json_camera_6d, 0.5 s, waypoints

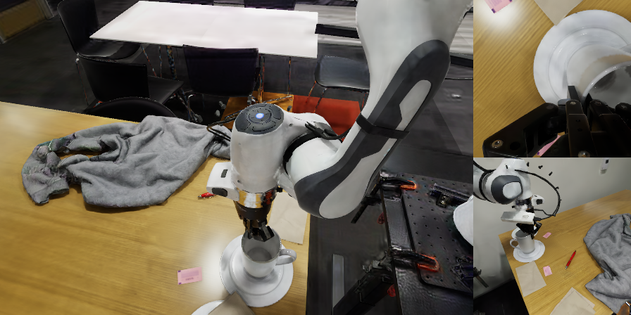R 34 178 631, 1 69 73, 52 62 -59, 7. Camera 696, -1 -68 -73
{"arm": {"position": [0.034, 0.178, 0.631], "rotation": [0.856, -0.380, 0.350, 0.516, 0.620, -0.591], "gripper": 0.007}}

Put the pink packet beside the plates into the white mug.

{"arm": {"position": [0.036, 0.175, 0.628], "rotation": [0.856, -0.383, 0.346, 0.516, 0.618, -0.593], "gripper": 0.036}}
